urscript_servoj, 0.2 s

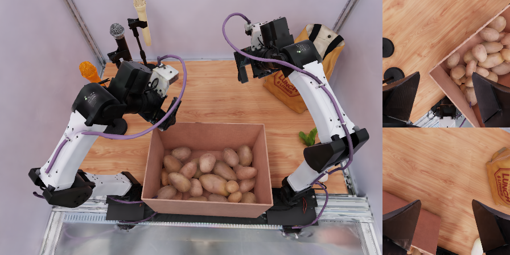R joints 24 93 112 -66 -1 1, 356 -147 322, 62 28 -73, 41 -91 0, 91. L joints -42 69 100 -79 0 0, 183 146 346, 51 -44 -74, -66 -75 -1, 91. Camera -200 15 947, 48 6 -88, 3 -100 -5
servoj([0.4116, 1.6278, 1.9495, -1.1461, -0.0159, 0.0103]) # right
rq_move(1) # right
servoj([-0.7325, 1.2006, 1.7442, -1.3769, -0.0060, 0.0069]) # left
rq_move(2) # left

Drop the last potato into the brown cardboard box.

servoj([-0.7291, 1.2016, 1.7655, -1.3529, -0.0006, 0.0065]) # left
rq_move(0) # left
